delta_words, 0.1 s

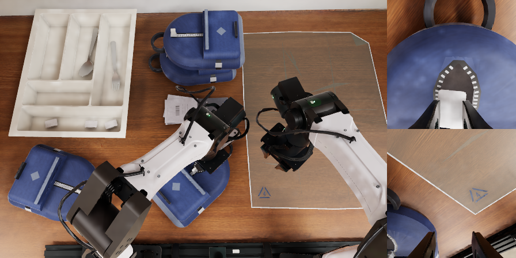R 184 767 181, -15 98 -15, 68 0 -73, 31. L 14 817 198, -2 100 1, 69 2 -72, 19. Camera 896, -2 95 32, 100 2 0

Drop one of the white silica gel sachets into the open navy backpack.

R right 0 tipaway 0 open 1 L right 5 up 6 away 2 cw 1 tipright 2 close 14
